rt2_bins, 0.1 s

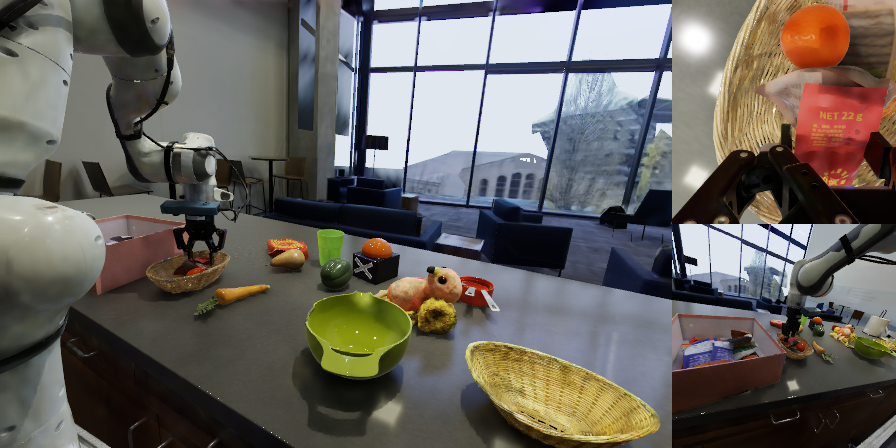R 511 245 50, -8 -4 -100, -44 90 0, 55. Camera -127 -444 382, 89 39 -23, 41 -91 4

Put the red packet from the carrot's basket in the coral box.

0 128 128 128 128 128 128 79
